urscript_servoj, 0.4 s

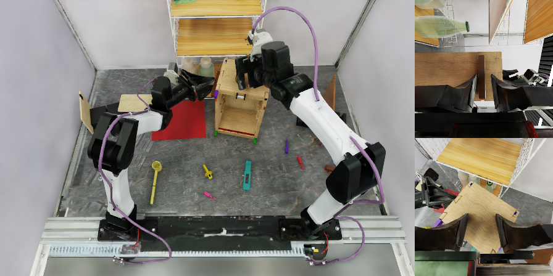R joints 25 93 91 -26 3 0, 433 -100 289, 82 35 -45, 39 -92 0, 70. L joints -19 112 63 47 31 -88, 462 20 216, 64 -77 0, -1 0 100, 35. Camera -189 12 955, 50 2 -87, 0 -100 -3
servoj([0.4336, 1.6295, 1.5885, -0.4512, 0.0546, 0.0058]) # right
rq_move(42) # right
servoj([-0.3392, 1.9489, 1.1077, 0.8255, 0.5442, -1.5370]) # left
rq_move(149) # left

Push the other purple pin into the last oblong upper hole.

servoj([0.4332, 1.6435, 1.5853, -0.4698, 0.0476, 0.0004]) # right
servoj([-0.3436, 1.9390, 1.0907, 0.8128, 0.5841, -1.5354]) # left
rq_move(146) # left
